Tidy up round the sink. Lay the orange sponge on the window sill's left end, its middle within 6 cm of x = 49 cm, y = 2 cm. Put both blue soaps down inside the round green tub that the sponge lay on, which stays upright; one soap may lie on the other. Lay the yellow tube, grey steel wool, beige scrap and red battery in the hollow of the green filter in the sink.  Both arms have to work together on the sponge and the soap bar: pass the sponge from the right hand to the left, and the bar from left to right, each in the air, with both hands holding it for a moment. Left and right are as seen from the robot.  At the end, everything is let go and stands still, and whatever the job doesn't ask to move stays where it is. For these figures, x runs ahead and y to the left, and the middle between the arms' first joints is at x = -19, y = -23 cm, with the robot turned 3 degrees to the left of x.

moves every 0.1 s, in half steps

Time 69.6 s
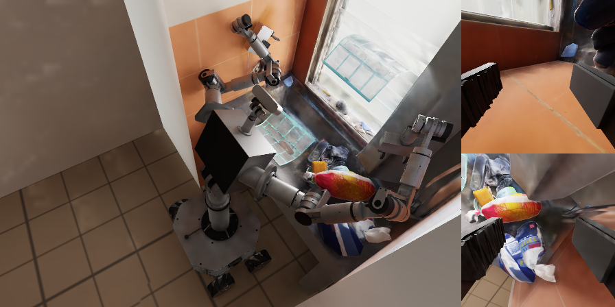C557 R667744408525595519592483464072e628703335 L560743586570561538448579469072e557743541

L500498500e500500500
L502492501e499498497
L505486503501498503500e499496497
L508478502501496505500e498492496
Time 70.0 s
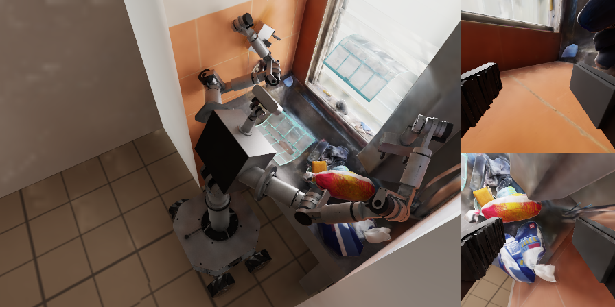C557 R667744408525595519592483464072e628703335 L561741585569562538447578468072e557742541

L513472501501496505500e499490495
L516466500501498505500e497486493
L520460498502496508500e495482492
L525456497501496510500e495482492
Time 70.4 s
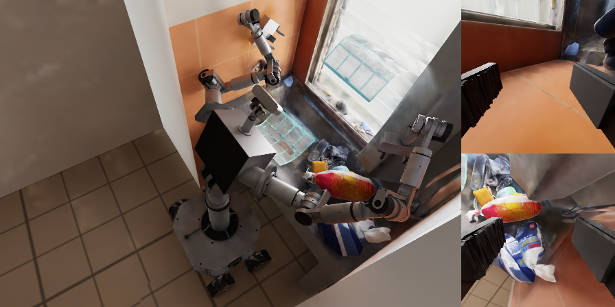C557 R667744408525595519592483464072e628703335 L565733585564565540444576466072e556739539

L530454493501496510500e493480491
L534454490501494510500e495478490
L537454485501494510500e493478489
L542454481501494510500e491476488
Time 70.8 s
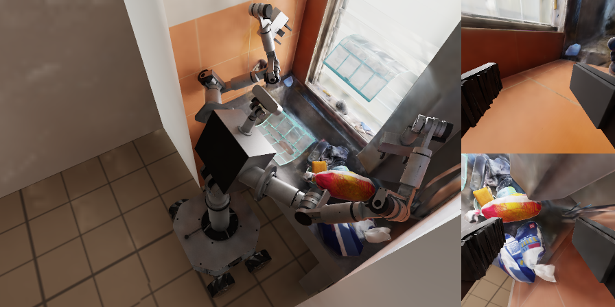C557 R667744408525595519592483464072e628703335 L572725583559570542441572464072e555735538

L546458478499494509500e491474488
L546464474498492511500e489474487
L549470469497492512500e489472487
L551476465497492512500e487472487
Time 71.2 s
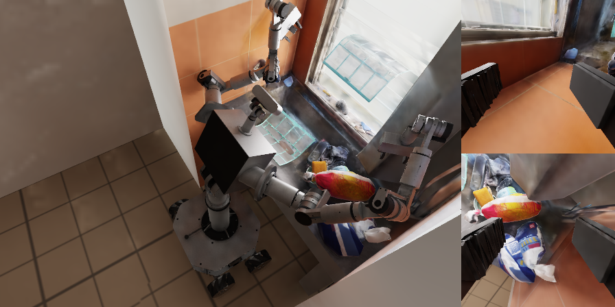C557 R667744408525595519592483464072e628703335 L583717576549576543437565457072e553729535

L548486463496490514500e487472487
L544494461496488514500e485472486
L543504460494486513500e486472485
L538514460493484515500e483472485
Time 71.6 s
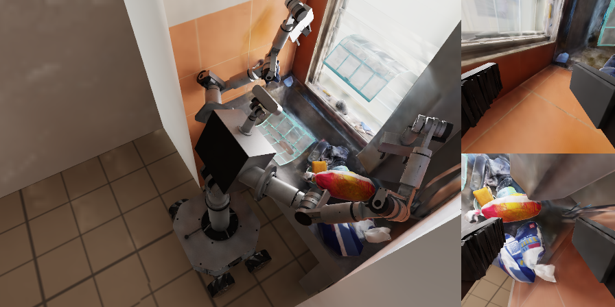C557 R667744408525595519592483464072e628703335 L593717567536582544436556447072e550723532

L531522460492482516500e483472485
L521530461492480516500e483472485
L514538462492478514500e483476485
L507544465492476514500e483476485
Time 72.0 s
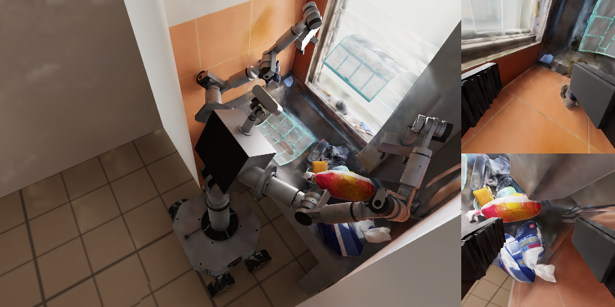C557 R667744408525595519592483464072e628703335 L597724560521588542439546435072e547719529

L499548467492474516500e480474486
L491550469492472516500e479472485
L482552473493470515500e480476486
L475552476493470515500e482480487
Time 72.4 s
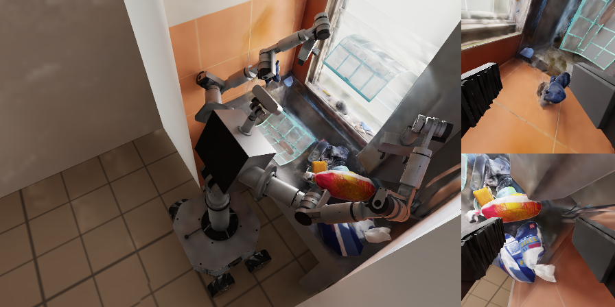C557 R667744408525595519592483464072e628703335 L594736552499593538452533419072e542713526

L470550480495468516500e485478491
L466548479496468514500e484478495
L464546478496472514500e481478493
L461538483497470512500e486484496
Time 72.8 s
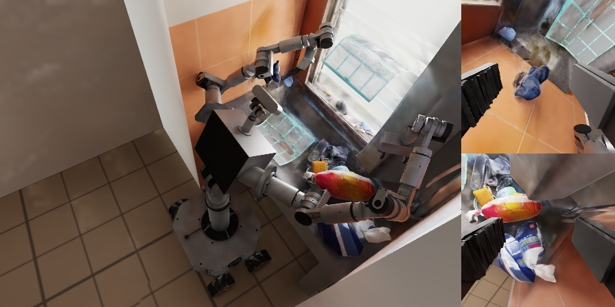C557 R667744408525595519592483464072e628703335 L586746548480592533471526408072e539709523

L465536484498474511500e489488496
L466532487499476509500e488488493
L468526488499478509500e490490494
L473522491500482507500e493494496
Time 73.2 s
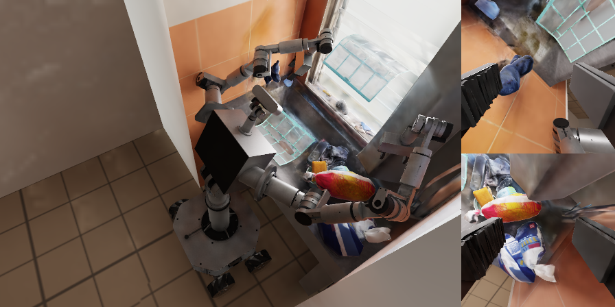C557 R667744408525595519592483464072e628703335 L579753544468591527486523404072e536707522

L478518494501486505500e494494494
L484510495500490504500e496496495
L494506499e498500499
Le498498499
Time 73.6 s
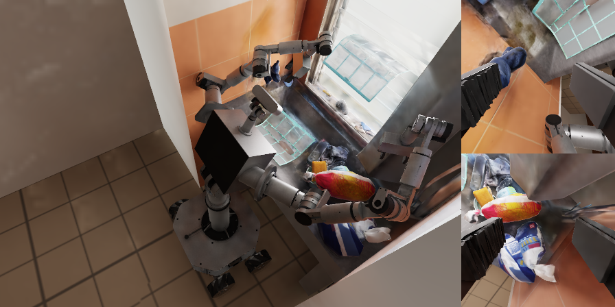C557 R667744408525595519592483464072e628703335 L576755543464590524492522403072e535706522

hold
hold
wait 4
R497506510503500499500 L509506501500500493500
R492510521504500498500 L519512500498502487500
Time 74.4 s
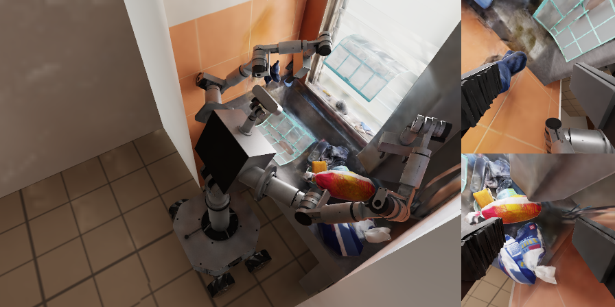C557 R667744409525595520591483463072e628704335 L578757543467591524492523403072e533704521

R483522544509500496500 L539526500495508474500
R477530565513500494500 L558542500491512460500
R467542585517498491500 L571548498489512452500e426438511
R463550599521498492500 L580554499486514445500e422440525
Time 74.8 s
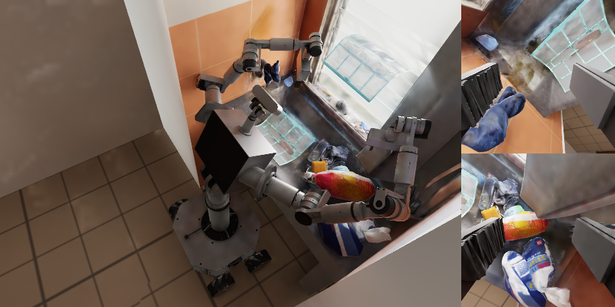C557 R662751425530590531590483461072e629704336 L593767544501598519491519402072e522696520

R461552603521498492500 L582556496486518442500
R460554605520500491500 L577556500487514443500
R460554605521498489500 L576556501488514446500e460474532
R460556605521498489500 L573556502488514446500e479484546
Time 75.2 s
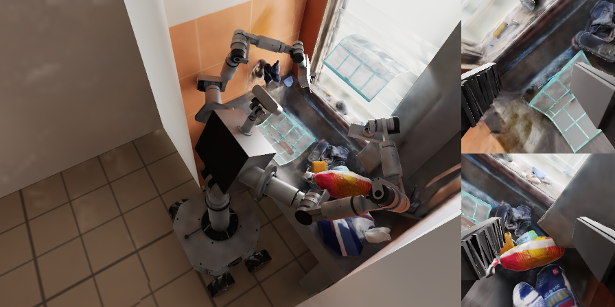C557 R654762449536581546589484458072e629701344 L612778544544589508487515402072e512689524

R460556605520498491500 L567556505490506450500
R460556605520498491500 L563558515491498453500
R463556604521498489500 L558560528496488453500
R463558604519498488500 L548562536498478457500
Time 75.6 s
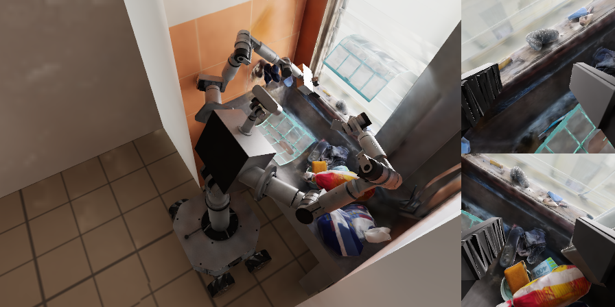C557 R647771469541570558588486455072e626696358 L625787547572569505494514401072e516691526

R473558607517494487500 L541562548500464461500
R482558611515490486500 L536562557499454462500
R494558611514488485500 L530562562500452465500e583590455
R502558613512484484500 L528560561502452466500e581582509
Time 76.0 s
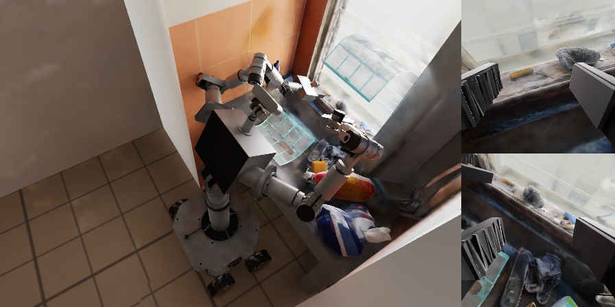C557 R643783496544556570589482459072e619697387 L635799560584541534533510406072e536710512

R515558611508480484492 L531562561497452470500
R525558610506478483492 L537564559498458473500
R537556606506478483493 L543558552500474481500e561586542
R543556603504476481495 L548558545498486492500e550568565
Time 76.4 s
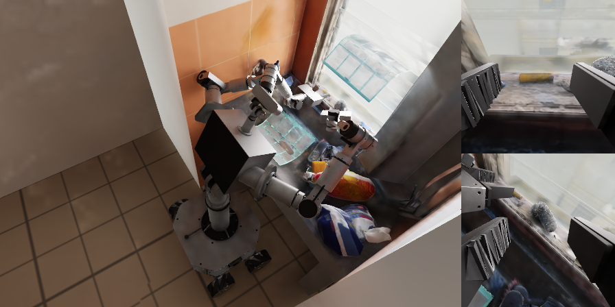C557 R650794519538546580592471473062e626711405 L644811571579528554556500417072e550728517

R549556593503476483495 L535540535499494497500
R550556584501478487500 L522526522
R548556564500482493500 L511512509e510506546
R543554549500484496500 L502504504e506496552
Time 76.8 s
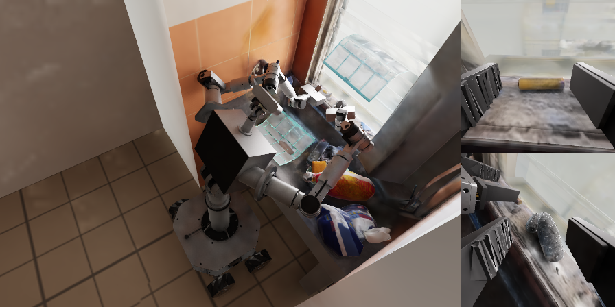C557 R659804536528542586592464487058e632728414 L648815576579526556558501418072e554733526

R534542530499488497500
R521530515500494500500
R509514508 Le501498526
R503504502 Le501498526
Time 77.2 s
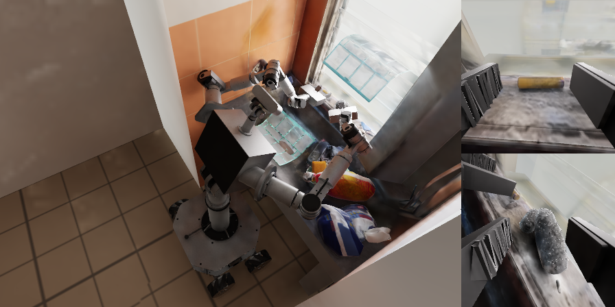C557 R663809540525541588593463491058e634735416 L648815576579526556558501418072e554732530

hold
hold
hold
hold
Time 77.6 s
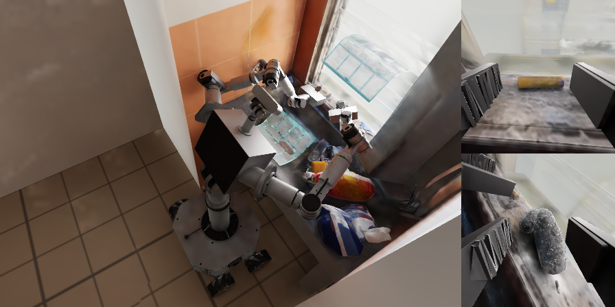C557 R663808540525541588593463491058e634735416 L648815576579527556558500418072e554732531

hold
hold
hold
hold
R501504505 L506502501
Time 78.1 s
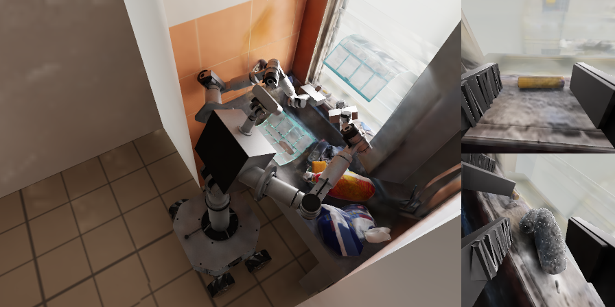C557 R663809540525541588593463491058e634735416 L648815576579527556558500418072e554733532

R503506511498498499500 L511504504
R503506514 L511504504497500501500e503508534
R505506515 L511506504e503508542
R505508515497500501500 L513506506
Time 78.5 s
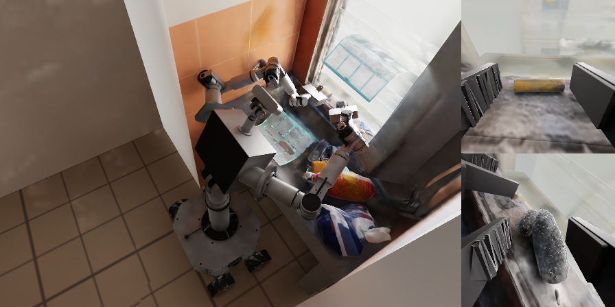C557 R664810542524542587593463492058e632736419 L651816577579528555558500418072e555734537

R503508514 L511508504
R502504515 L510506506
R503508514498498499500 L509506508e503512525
R503508514 L511506509e503514530
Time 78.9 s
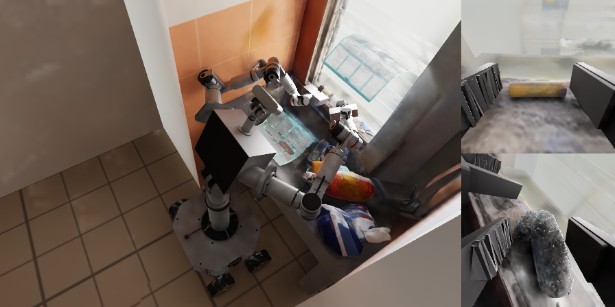C557 R665811545524543587592463494058e627738424 L653817578579527555558500418072e555736540

R503508514 L511508509
R503508514498498499500 L505508503
R502508513 L500508500
R503508514 L500508500
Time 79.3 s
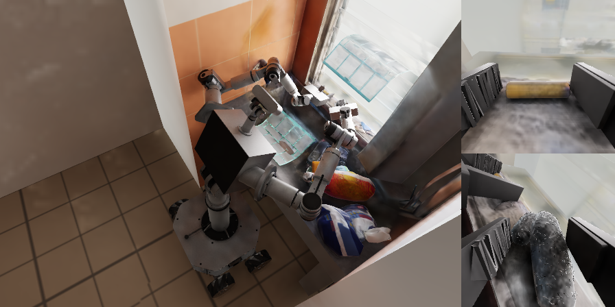C557 R666813548523544587592462495058e624740427 L654819579579528555558500418072e556738542

R503510514 L500506500
R500510507 Le501504514
R499508502 Le500504516
R499504502500500500495 L500502500498500499495
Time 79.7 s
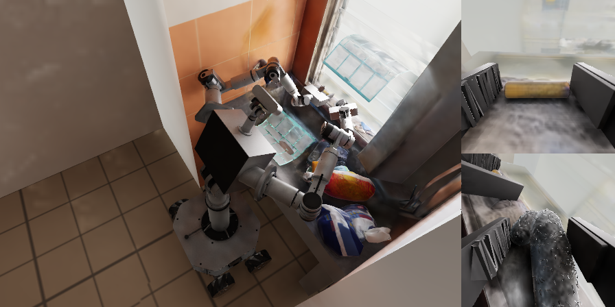C557 R667814549523544587592462495056e623743429 L654819579579527555558500418071e556739544

R500502500498500499495 L499502502500500500495
R500500500500500500494 L499500502500500500494
R500498500500500500494 L500500500500500500494
R499500502499500502494 L500500500500500500494
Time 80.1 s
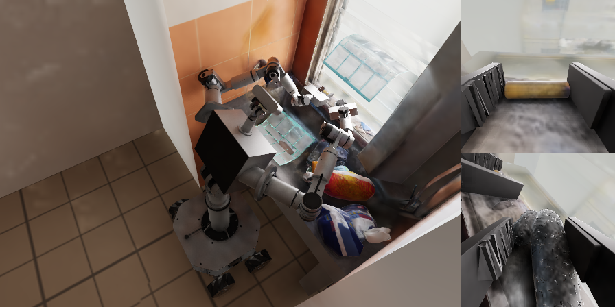C557 R666814550523544587592462495051e623743429 L654819579579527555558500418063e556739544

R500500500500500500495 L500500500500500500494
R500500500500500500495 L500500500500500500494
R500500500500500500507 L500500500500500500494
L500500500500500500495
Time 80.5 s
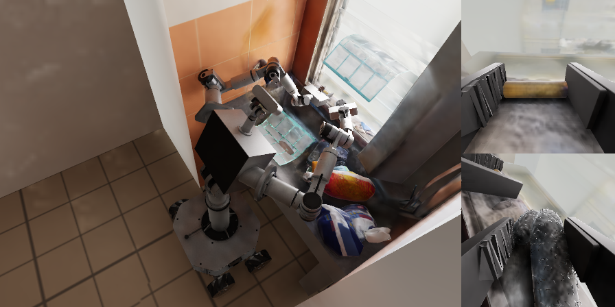C557 R666814550523544587592462495050e623743429 L654819579579527555558500418059e556739544

L500500500500500500495
L500500500500500500507
hold
hold
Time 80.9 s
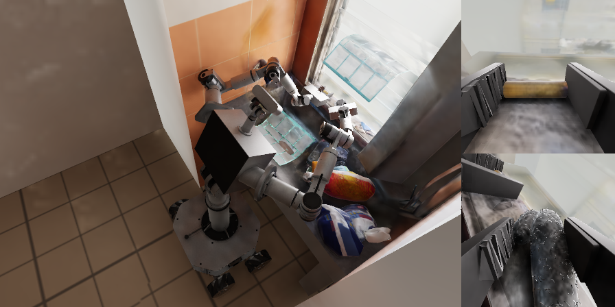C557 R666814550523544587592462495050e623742429 L654819579579527555558500418060e556738544

hold
R495490497 L497490498
R491478492 L493480496
R471466475 L486460492
R452460459501502503500 L479446488
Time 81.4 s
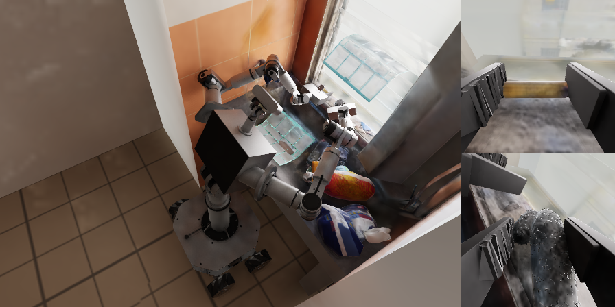C557 R662811546523545586592462495050e624736425 L652814577579528555557500418060e554734543

R425464446500502504500 L486452489
R407474437498502503500 L492466493
R391498444495502509500 L497484498
R387518455492504509500 L498494499
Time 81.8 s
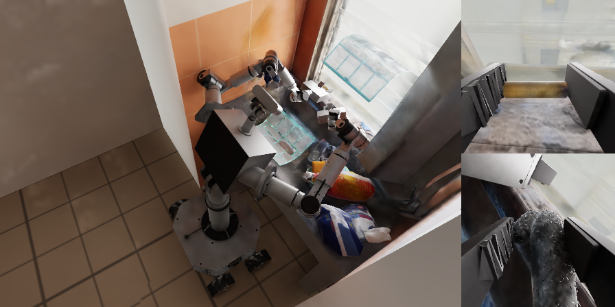C557 R643809533524549584594465493050e627725417 L650808576579527555557500418060e552728543

R383538465491504511500
R382548471489504510500
R385552473488506512500
R384552472488506512500
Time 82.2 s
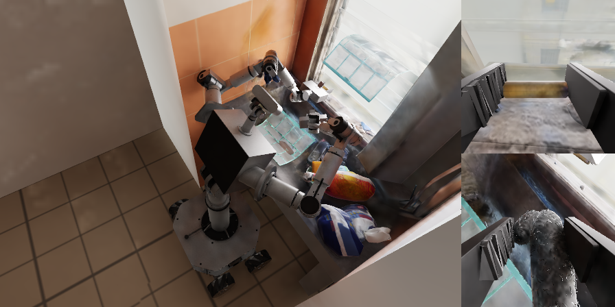C557 R619818527524557579596472491050e621725421 L650808576579527555557500418060e552728543

R384554472488506512500 Le500504512
R382554471488504512500 Le500504512
R393558473491504511500
R402564473492504509500e476554537
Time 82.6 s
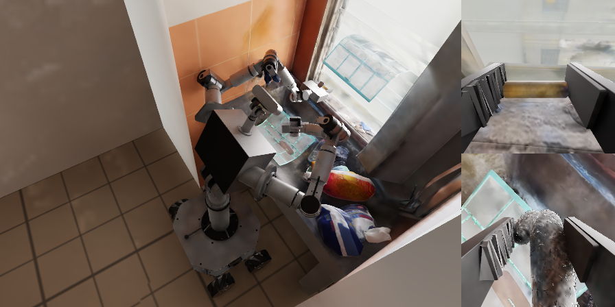C557 R596830521523564573597480488049e613730429 L650808576579527555558500418060e552728544

R418574477491504507500e486570536
R432582478494502506500
R457578481
R472574485
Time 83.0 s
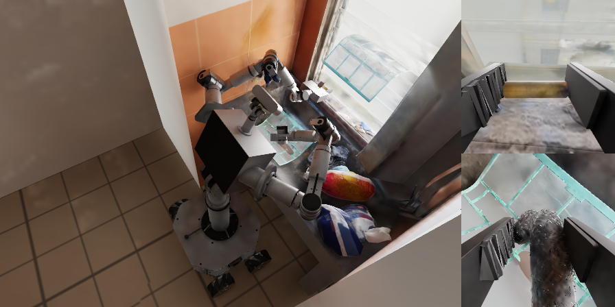C557 R584846517521567571598482488049e610744435 L650808576579527555558499418060e552728544

R486552492e519568507
R493534496e529560499
R501518498
R501506498
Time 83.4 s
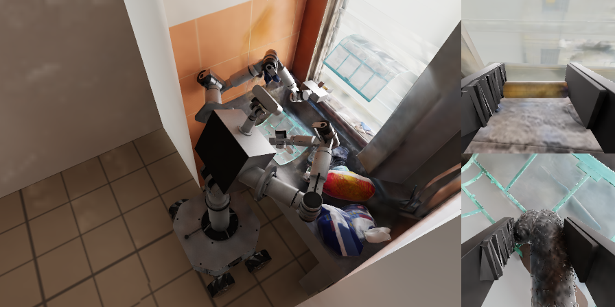C557 R583852516521568571598482488049e612753436 L650808576579527555558499418060e552728544

hold
hold
hold
R500500500500500500523
R500500500500500500523
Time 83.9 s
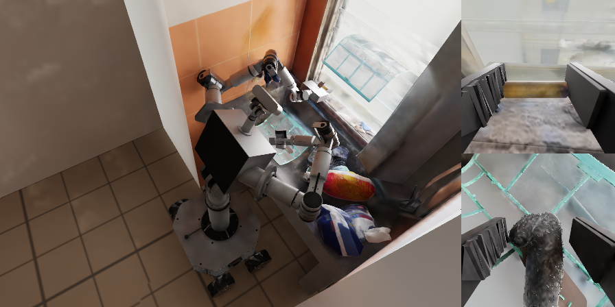C557 R583852516521567571598482488069e612753436 L650808576579528555558499418060e552728544

R500500500500500500506
hold
hold
hold
R498488496 L489504496497496501500
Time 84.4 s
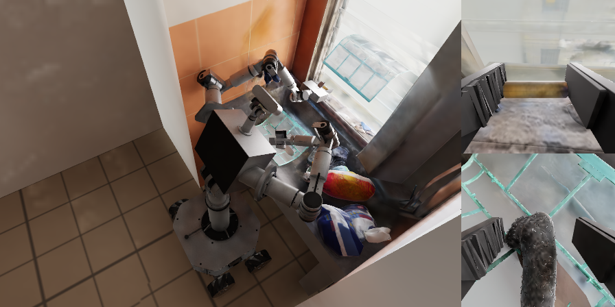C557 R583852516521567571598482488072e613752435 L650808576578528556558499419060e552727544

R496474491 L476510490493492503500
R495446478 L447520480484482507500
R495426466e528458477 L423528470478474510500
R521424457504512500500e537464473 L402536457474466512500
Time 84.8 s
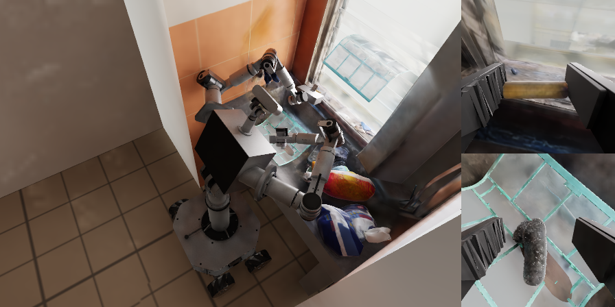C557 R583840511523567571597482486072e616745432 L636813572567540563571493430060e550724542

R544432447508522502500 L386540452470462515500
R573446437511530502495 L382542448467462515500
R593456430512538503495 L382542448467460515500
R603460426511542502495 L381544449467460515500
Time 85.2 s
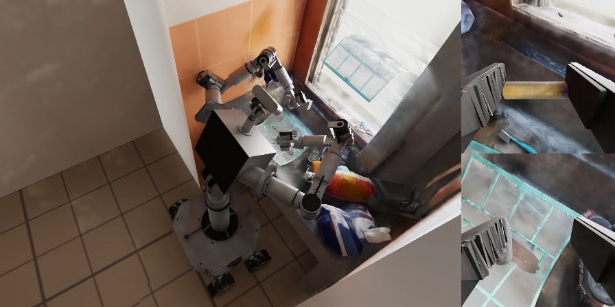C557 R599829496539562568591486461067e623738426 L611823561541562567589489456060e549720541

R603460426512542503500 L381544449468460514500
R603462426513540501495 L381544449467460515500e493488508
R604462425513540501495 L381544449467462515500e492488514
R604462425512542503495 L386544452470462515500
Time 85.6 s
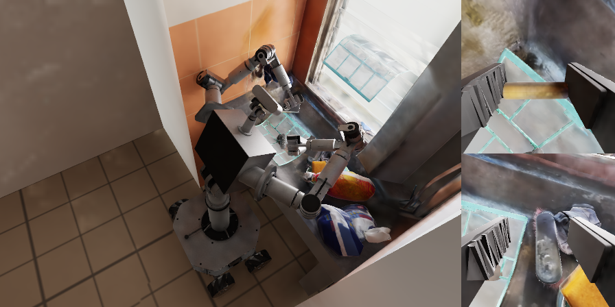C557 R621821481558557559574492434060e630734419 L585832550514580558599493486060e548719544

R604462425512542503500 L388548454471464513500
R590466435511536502500e525470459 L407564460478472510500
R576470443509532501500e518468462 L425576466485482510500
R553478462507522500500 L449580476491490507500
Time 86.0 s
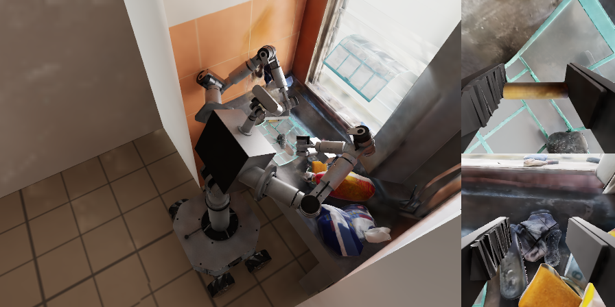C557 R639814468571553546555498417058e635729411 L567846542498588547600499506060e550725548

R532488477504512500500 L467578485
R513494489 L484556492e519532472
R504498498 L494536499e511520478
Re490488501 L499516502
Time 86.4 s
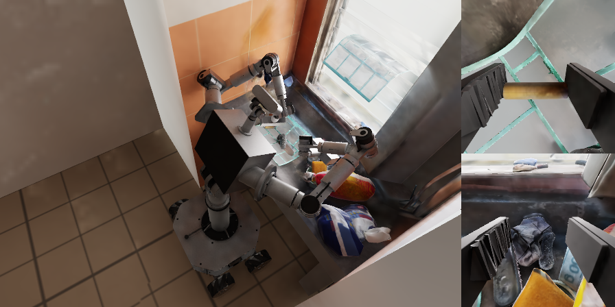C557 R642813465573553544552500415058e637728409 L564857540497589546600500506060e554731544

Re490488501 L497504501
hold
hold
hold
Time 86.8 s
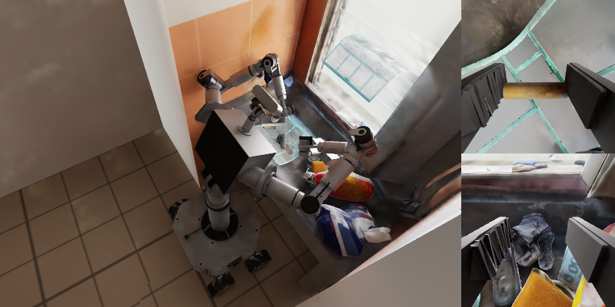C557 R642813465573553544552500415058e636727409 L563857540497589546600500506060e554731543

L502500501500500500514
L502500501500500500513
hold
hold
